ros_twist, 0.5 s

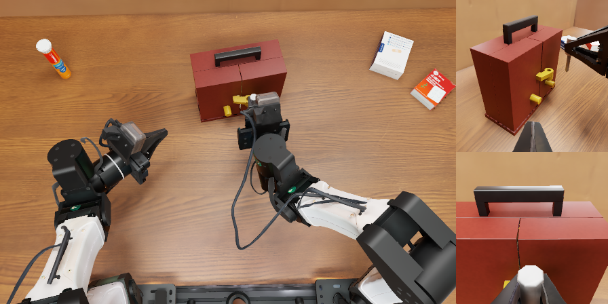R 392 -27 182, 97 16 -19, 17 -99 0, 15. L 317 166 198, 65 -73 -20, -75 -66 2, 0. Camera 31 36 919, 32 -1 -95, -3 -100 0

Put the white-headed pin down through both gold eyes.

right_twist: {linear: {x: -0.001, y: -0.002, z: -0.012}, angular: {x: -0.01, y: 0.01, z: 0.00}}
right_gripper: {position: 0.000}
left_twist: {linear: {x: 0.000, y: 0.000, z: 0.000}, angular: {x: 0.00, y: 0.00, z: 0.00}}
left_gripper: {position: 0.000}
